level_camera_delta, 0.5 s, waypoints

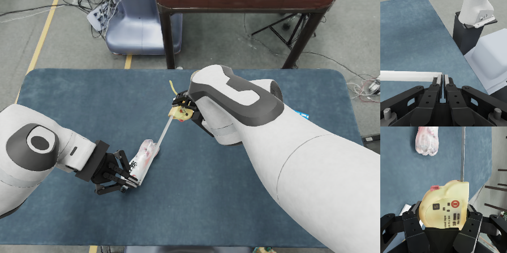R -28 675 350, -65 71 27, -66 -70 27, 61. L -168 651 114, 66 70 -27, -38 0 -92, 3. Camera 868, -1 92 40, 100 1 0

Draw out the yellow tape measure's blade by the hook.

R500500499500500500460 L479504456500500501497
